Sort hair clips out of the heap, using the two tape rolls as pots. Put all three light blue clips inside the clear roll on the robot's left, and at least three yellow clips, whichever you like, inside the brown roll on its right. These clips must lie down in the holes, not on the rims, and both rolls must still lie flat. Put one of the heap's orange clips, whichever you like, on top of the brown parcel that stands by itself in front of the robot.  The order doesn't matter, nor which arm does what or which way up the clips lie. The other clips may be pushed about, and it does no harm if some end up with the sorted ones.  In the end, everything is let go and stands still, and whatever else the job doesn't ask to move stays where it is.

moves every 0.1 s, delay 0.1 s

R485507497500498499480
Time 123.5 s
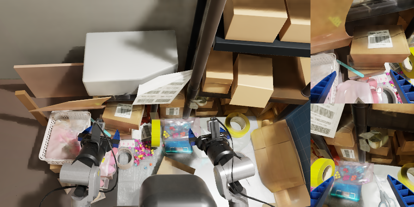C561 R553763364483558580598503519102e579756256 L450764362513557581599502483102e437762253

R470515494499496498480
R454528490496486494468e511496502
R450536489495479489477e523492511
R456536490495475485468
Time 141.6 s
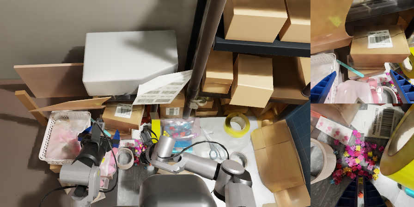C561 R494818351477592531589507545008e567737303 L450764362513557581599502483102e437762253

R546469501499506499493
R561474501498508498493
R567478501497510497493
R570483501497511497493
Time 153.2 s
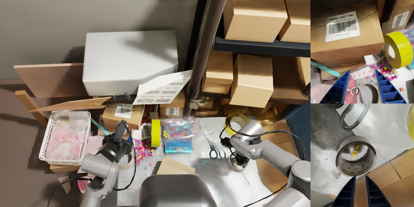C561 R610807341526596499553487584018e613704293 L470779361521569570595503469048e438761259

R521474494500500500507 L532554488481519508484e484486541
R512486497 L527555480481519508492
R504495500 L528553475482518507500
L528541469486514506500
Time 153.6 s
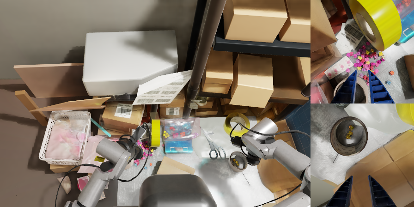C561 R619797339527596499553486584030e618696288 L485806354527589536581499442021e434757274

Re500493502 L528529465490510504500e501495512
Re499492502 L523517468494506502500e493495508
R502498500 L513509475497504502500
L510507487
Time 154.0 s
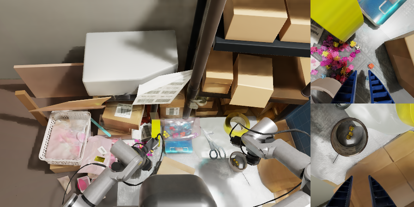C561 R618797339527596499553486584030e618695289 L494816343527594521574494433021e436756278

L506511495
L503507499e494495509
L501503499e492494509
L498500502
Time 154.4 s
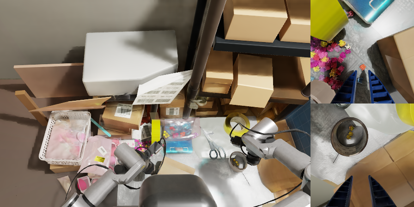C561 R618797339527596499553486584030e618695289 L497819339527594520573493432021e435755278

hold
hold
L503504501
L507509503
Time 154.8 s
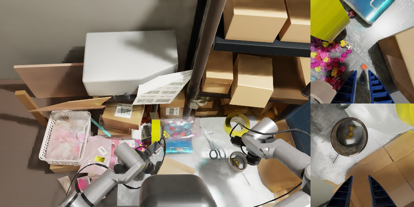C561 R618797339527596499553486584030e618694289 L497819340527594520573494432021e434755280

L507512502e501495510
L504512501e497494511
L499511501
L499510500
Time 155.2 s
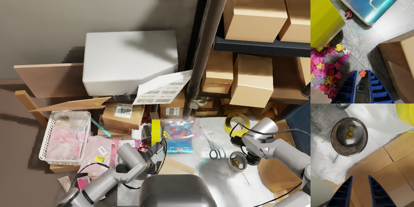C561 R618797339527596499553486584030e618694289 L499824340527594520573494432021e434753282

L500506500
L501503499e497496507
L502501499499501500479e496495508
L499501499499501501479
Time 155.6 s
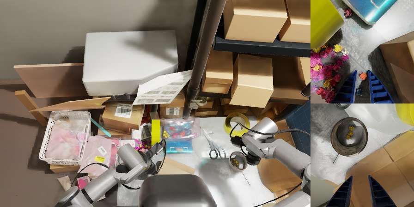C561 R618797339527596499553486584030e618694289 L499826341527594520573493432015e434753283

L499501499500500501491
L499501499500500501493
L500501499500500500493
L500500499500500500493
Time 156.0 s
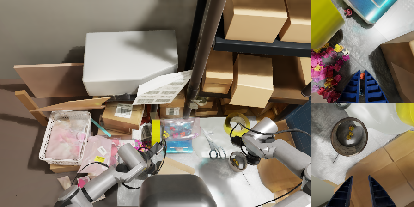C561 R618797339527596499553486584030e618694289 L499826341526594520573494431008e433752284

L500491499
L500482500500500499493
L506467500500501494493
L510457499500501491493
L522452494500501486493e483491505
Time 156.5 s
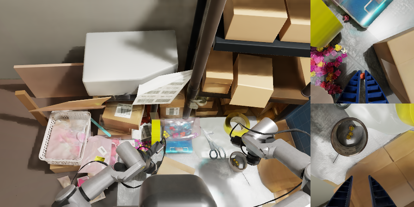C561 R618797339527596499553486584030e618694289 L501817339531593518571489431008e431751284

L532452488499501483493e485492503
L535464487500502486493
L535477488501501488493
L528494489500501492493
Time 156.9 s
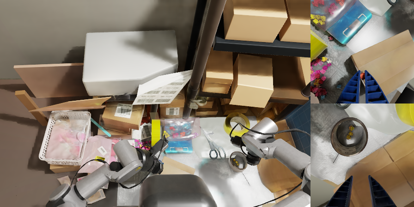C561 R618797339527596499553486584030e618694289 L513801334550585517567475430008e427750285

L520505491500501496493e504502500
L509511496e500499501
L502512500
L499507503501500500514
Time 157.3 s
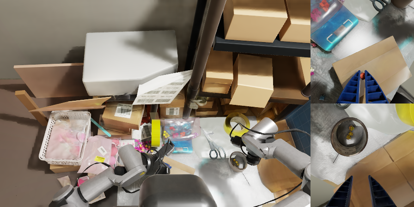C561 R618797339527596499553486584030e618694289 L520803331555582516564470429008e429751284

L500502501500500499506
hold
L499500502
hold
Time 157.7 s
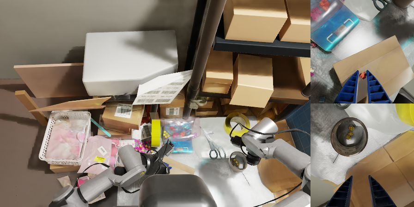C561 R618797339527596499553486584030e618694289 L520804331555582516564470429014e429751283

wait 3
L499488500501504502500
L499476499502508504500
L493473501506514507500
L485479501508519510500
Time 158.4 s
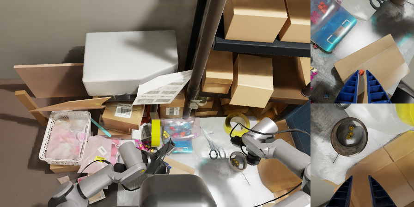C561 R618797339527596499553486584030e618694289 L519799331553584513559474424014e428748288

L479490500508523513500e488468532
L479497500508525513500e489465531
L478502502510525514500
L480504501509524514500
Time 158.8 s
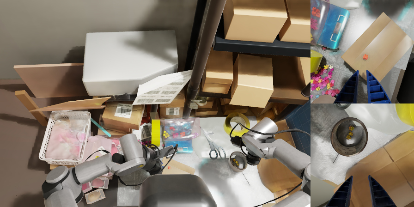C561 R618797339527596499553486584030e618694289 L510796330540591507533493406014e424737299

L482506499509525514500e502474521
L482507500509525514500e503471521
L482507500509525515500
L484508500509525514500
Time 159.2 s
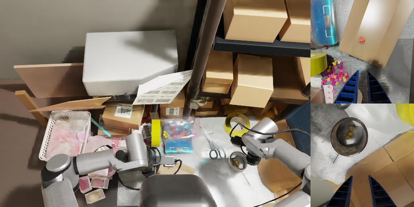C561 R618797339527596499553486584030e618694289 L502799330523597507497508400014e425728306

L486509499509525514500
L487510498508525514500e512478515
L487510499508526514500e513475516
L484510502509526514500
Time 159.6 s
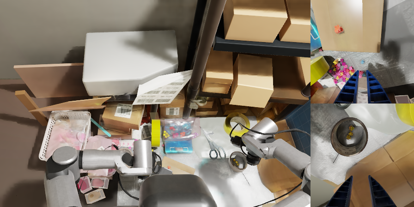C561 R618797339527596499553486584030e618694289 L496803330506599514459515410014e429722311

L485512501509526514505
L485513499509526514505
L483517501509526514500e515488508
L481521502508525514500e515489507
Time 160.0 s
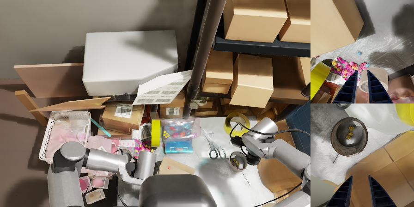C561 R618797339527596499553486584030e618694289 L488808331494596527426514434018e433718313

L484523507507520511500
L489527508504513507500
L495517504501506504500
L499506499
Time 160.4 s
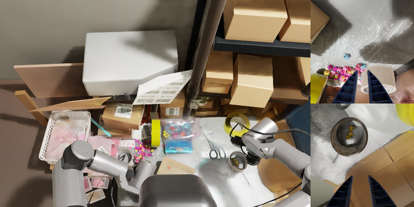C561 R618797339527596499553486584030e618694289 L482817334488592537411507455018e436717314

L503500498
L502500498
L502500498
L502500498
hold
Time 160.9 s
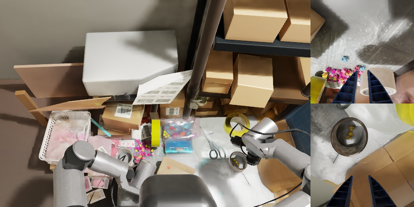C561 R618797339527596499553486584030e618694289 L482818334488592537411506455018e437718314

hold
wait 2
L500505505
L499510510
L499514508
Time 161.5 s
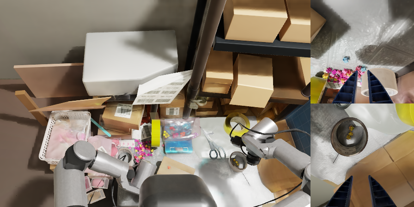C561 R618797339527596499553486584030e618694289 L483819335488592537411506455018e437719314

L499515503e497516493
L500514500e495517492
L499511499
L499506502
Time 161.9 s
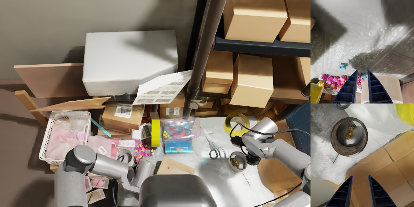C561 R618797339527596499553486584030e618694289 L482825337488592537411506455018e437723312

L499503504
L497501507
L495501509e492503497
L494500510e491504496
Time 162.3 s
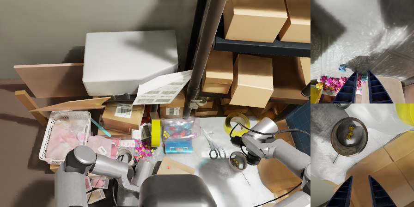C561 R618797339527596499553486584030e618694289 L482826339488592537410506456018e437724312

L495501507
L496500505
L498500503
L499500501501500499482
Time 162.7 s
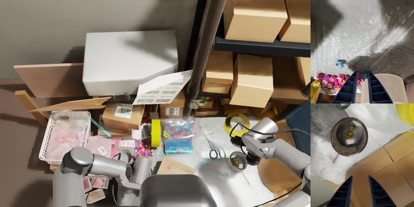C561 R618797339527596499553486584030e618694289 L481826341488592537411506456018e435725311

L499500501501500499482
L498501500500500500485
L499501500500500500485
L499500500500500500485
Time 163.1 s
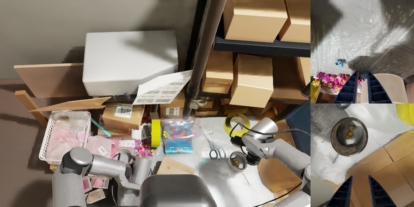C561 R618797339527596499553486584030e618694289 L480826341489592538411507456015e434725311

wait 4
L501492499
L501484497
L499475496499494498490
L496471494498488497490
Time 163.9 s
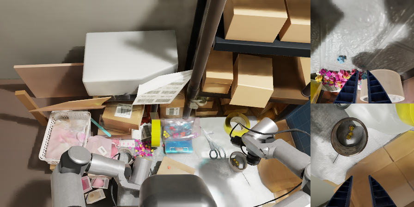C561 R618797339527596499553486584030e618694289 L480822340488592536411507454015e433723311

L490474501497484496490
L486479506497482495490
L480486515496478494490e486481503
L480492518495476493490e488483502
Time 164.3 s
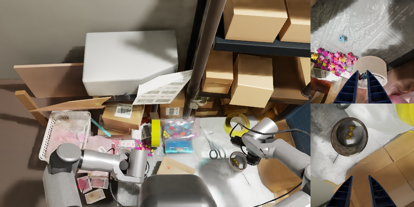C561 R618797339527596499553486584030e618694289 L476813339487594530423509437015e428719312

L477500524496476494490
L478508521496476494490
L484515513497482496490
L492518507498488497490
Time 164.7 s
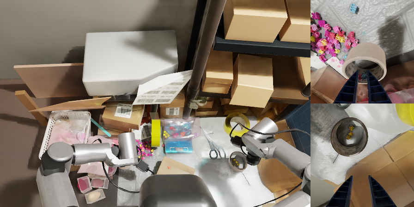C561 R618797339527596499553486584030e618694289 L468814346488597519450510414015e423715311

L499518502498493498490
L501516501499496499490
L502509500499499499514
L501503499500500500506
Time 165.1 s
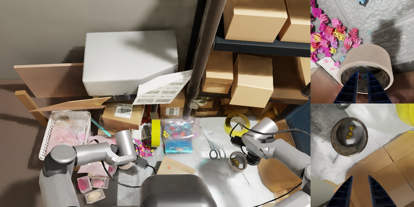C561 R618797339527596499553486584030e618694289 L465820349488598515461510408015e425719310

hold
hold
hold
hold
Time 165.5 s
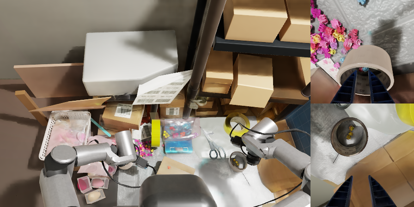C561 R618797339527596499553486584030e618694289 L465821348488598515461510408021e425719310

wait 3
L501490499498506501500
L502481499497512501500
L505480503497519502500
L507485503495525504500
L509490503494527504500
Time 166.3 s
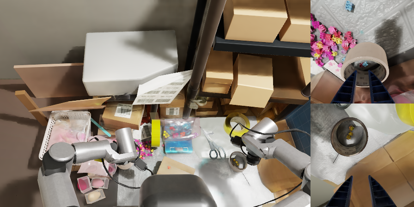C561 R618797339527596499553486584030e618694289 L467815348489599512441503419021e425715312

L510493504494527504500
L509496505494526504500
L510496506494526504500
L508496507495526504500
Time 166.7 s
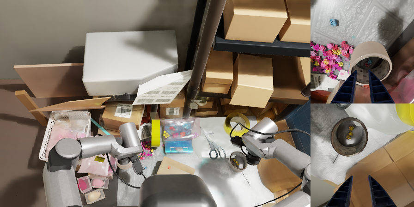C561 R618797339527596499553486584030e618694289 L471813349487599508414492450021e430713315

L507496507495527504500
L506497507494527504500
L507498508494526504500
L506498509494526505500
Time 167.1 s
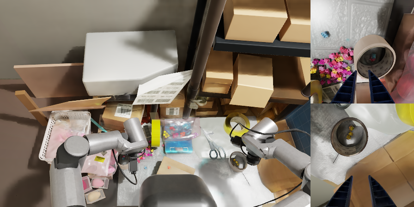C561 R618797339527596499553486584030e618694289 L474812351484599505402484489021e437712316

L506498509494526505500
L507498510494526504495
L506499510494526504495
L506503510494526504500
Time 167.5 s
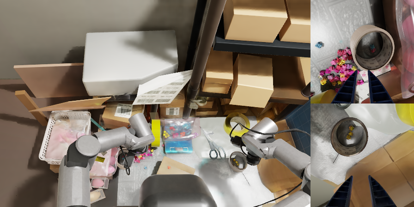C561 R618797339527596499553486584030e618694289 L476812354479598503406479526019e444712317

L506506509494526504500
L502512506495523503500
L498518503496519503500
L497513501498509502500
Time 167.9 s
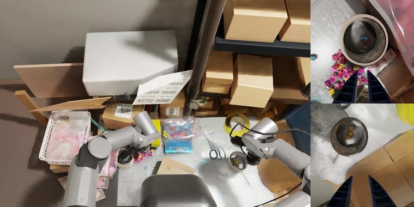C561 R618797339527596499553486584030e618694289 L478816358475597504426478564017e453715316

L500504500
hold
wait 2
L499504501
L497509501
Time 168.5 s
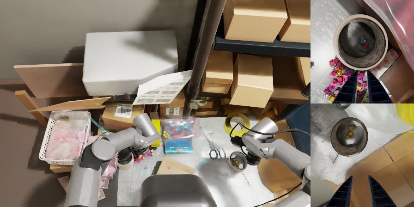C561 R618797339527596499553486584030e618694289 L477818358474596504429478567017e455717316

L497513500
L498513500
L499512500
L499510500
